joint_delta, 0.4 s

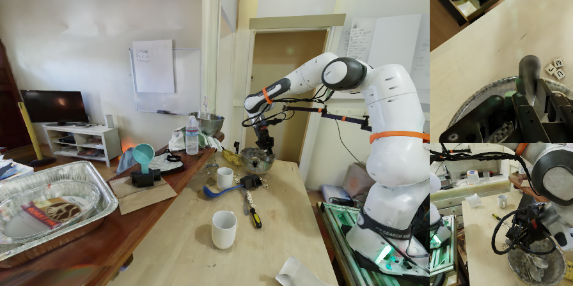R joints -52 29 11 -94 -6 87 0, 367 -355 151, -44 36 -82, 64 77 0, 21. Camera 419 598 529, 26 -90 -34, -96 -29 4

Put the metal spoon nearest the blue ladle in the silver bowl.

R499508501509500496497479
